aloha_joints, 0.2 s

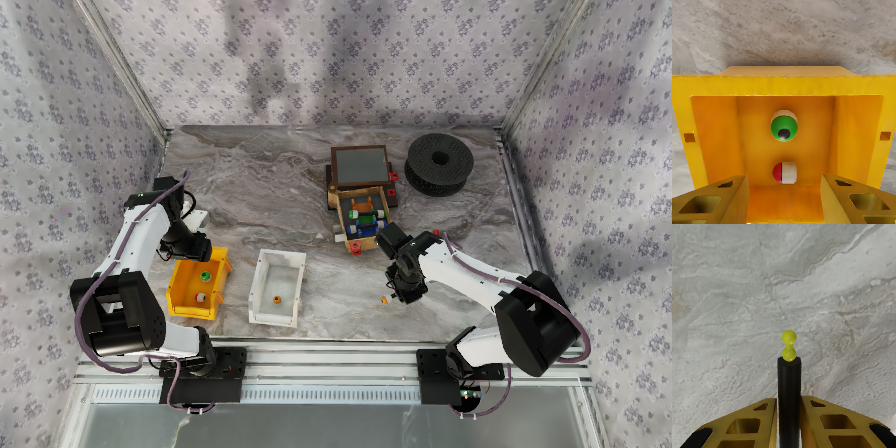R joints 37 81 45 -54 -1 99, 168 -175 55, 0 0 -100, -89 -46 0, 10. L joints 8 83 60 -66 1 15, 235 342 111, 1 0 -100, -9 -100 0, 33. Camera -138 -15 952, 49 1 -87, 1 -100 0
[0.134, 1.445, 1.045, -1.158, 0.012, 0.263, 0.36, 0.651, 1.406, 0.785, -0.942, -0.010, 1.730, 0.10]

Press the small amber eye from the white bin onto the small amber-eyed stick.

[0.020, 1.346, 1.023, -1.248, -0.005, 0.109, 0.36, 0.651, 1.407, 0.782, -0.945, -0.012, 1.729, 0.00]
